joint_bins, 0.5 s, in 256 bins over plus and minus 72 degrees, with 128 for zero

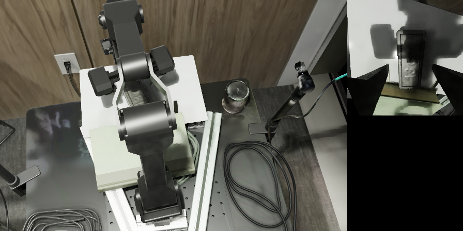R joints 5 96 71 -67 0 -11, 287 28 105, -3 0 -100, 27 -96 -1, 78. Camera -196 -1 904, 44 -6 -89, -13 -99 0

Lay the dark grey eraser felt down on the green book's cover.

128 130 121 137 128 129 105
